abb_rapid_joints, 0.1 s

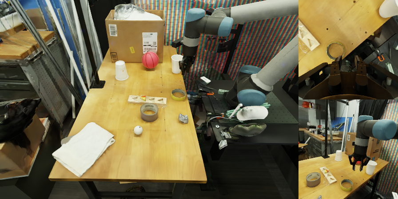R joints -198 -109 124 -105 -90 22, 365 22 143, 0 -1 -100, -65 -76 1, 34. Camera 530 811 627, 4 -75 -66, -100 -4 0
MoveAbsJ [-197.9,-108.9,124.1,-105.4,-90.3,22.4], vmax, fine, tool0;
g_MoveTo 34.0;

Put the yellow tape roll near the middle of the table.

MoveAbsJ [-195.4,-102.6,131.3,-118.6,-90.2,24.8], vmax, fine, tool0;
g_MoveTo 33.9;
